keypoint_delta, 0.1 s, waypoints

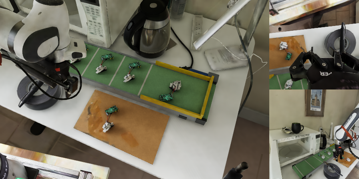R -258 724 443, -14 97 -18, -85 -2 52, 66. Camera 818, 0 85 53, 100 0 0

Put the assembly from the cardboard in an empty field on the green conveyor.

R534497477501502509501499509
